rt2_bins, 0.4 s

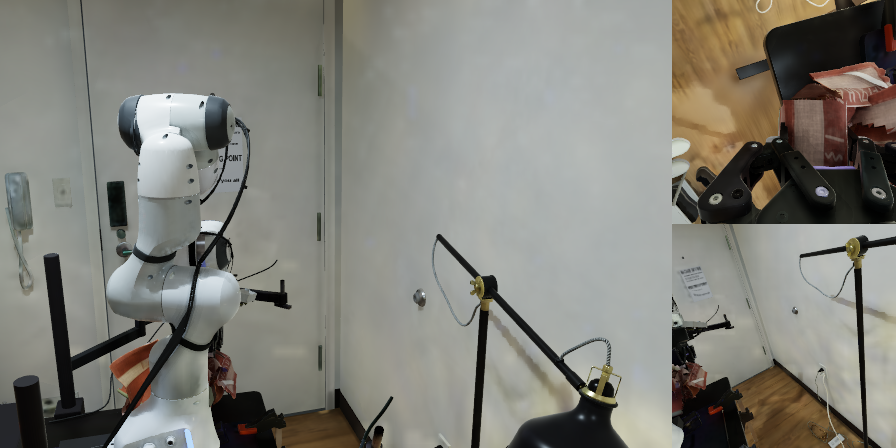R 90 293 91, -5 -34 -94, -29 -90 33, 55. Camera -24 -1216 850, 26 93 -26, 96 -27 0

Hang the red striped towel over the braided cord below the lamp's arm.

0 128 128 128 128 128 128 212
